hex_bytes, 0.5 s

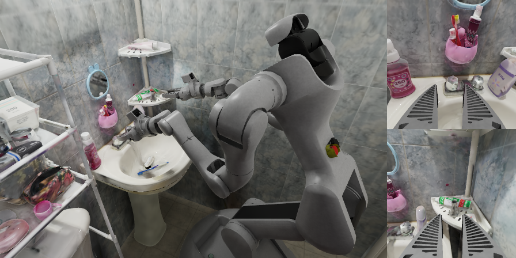R -148 569 1185, -82 31 48, 49 -4 87, 45. L -337 661 920, -69 53 49, 53 -9 84, 61. Base. Camera 775, 0 56 83, 100 0 0

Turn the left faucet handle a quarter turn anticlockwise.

8008008008008008009D07FF7DA7D37FC8238167CA800800800
